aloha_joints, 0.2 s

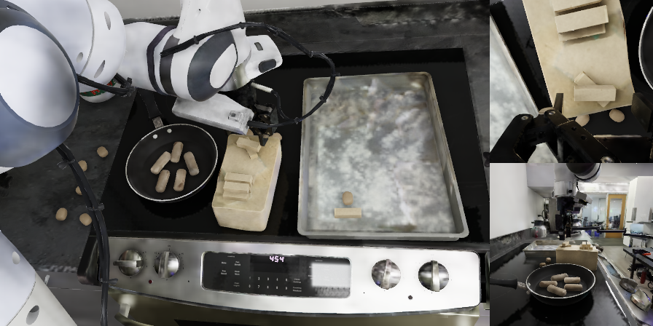R joints 38 29 -38 -119 27 140 -1, 583 2 127, 0 0 -100, 31 95 0, 74. Camera -4 -208 872, 56 22 -80, 14 -98 -17
[0.662, 0.499, -0.668, -2.081, 0.473, 2.435, -0.009, 0.83]

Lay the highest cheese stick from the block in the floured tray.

[0.656, 0.511, -0.660, -2.083, 0.483, 2.448, -0.015, 0.84]
